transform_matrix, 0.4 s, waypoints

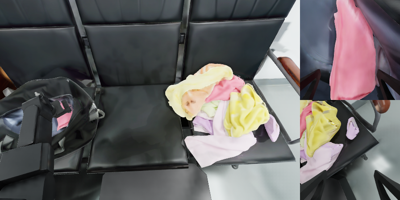R 218 -503 234, 65 -20 -73, -48 -85 -20, 82. L 490 477 85, 17 13 -98, 60 -80 0, 99. Base. Camera 219 24 695, 51 0 -86, 0 -100 0
right matrix: 0.583 -0.485 0.652 0.218 -0.487 -0.851 -0.198 -0.503 0.650 -0.202 -0.732 0.234; gripper: 0.082
left matrix: 0.782 0.599 0.171 0.490 0.585 -0.801 0.129 0.477 0.214 -0.001 -0.977 0.085; gripper: 0.099
base: 0.000 0.000 0.000

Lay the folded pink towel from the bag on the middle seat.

right matrix: 0.584 -0.485 0.651 0.218 -0.487 -0.851 -0.197 -0.503 0.650 -0.202 -0.733 0.234; gripper: 0.084
left matrix: 0.820 0.545 0.174 0.485 0.534 -0.839 0.110 0.488 0.206 0.003 -0.979 0.051
